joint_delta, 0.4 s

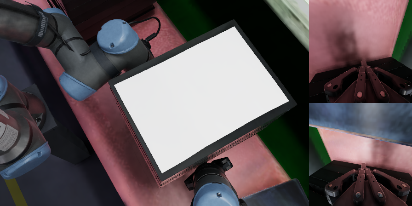R joints -37 -95 -144 -11 84 143, 381 -87 40, 28 21 -94, -96 6 -27, 0. L joints -86 -92 -146 -17 74 -83, 399 149 40, 27 -26 -93, 95 -6 29, 0. Camera 219 -84 831, 17 28 -95, 85 -53 0

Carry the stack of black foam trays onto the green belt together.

R450481524505525438501 L468466534511510458501
